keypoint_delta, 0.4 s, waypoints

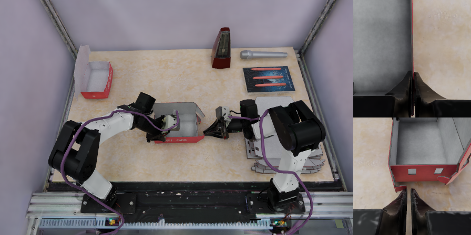R 90 925 443, -98 20 1, 1 0 100, 4. L -83 917 415, 64 77 -2, 0 -2 -100, 2. Camera 969, -3 87 49, 100 4 0

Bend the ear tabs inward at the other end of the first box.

R511500507499501507501501507 L501500502501499504501499495
